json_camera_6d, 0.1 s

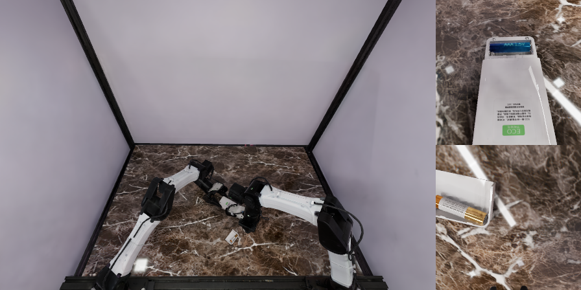R 129 362 793, -3 82 57, 50 -48 72, 15. L 25 283 923, 72 69 5, -53 60 -60, 54. Camera 874, 3 -69 -72
{"right": {"position": [0.129, 0.362, 0.793], "rotation": [-0.865, -0.304, 0.400, 0.501, -0.477, 0.722], "gripper": 0.015}, "left": {"position": [0.025, 0.283, 0.923], "rotation": [0.440, -0.406, -0.801, -0.533, 0.599, -0.597], "gripper": 0.054}}

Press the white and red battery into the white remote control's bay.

{"right": {"position": [0.127, 0.362, 0.784], "rotation": [-0.468, -0.528, 0.709, 0.882, -0.328, 0.337], "gripper": 0.015}, "left": {"position": [0.025, 0.280, 0.923], "rotation": [0.444, -0.389, -0.807, -0.535, 0.607, -0.587], "gripper": 0.044}}
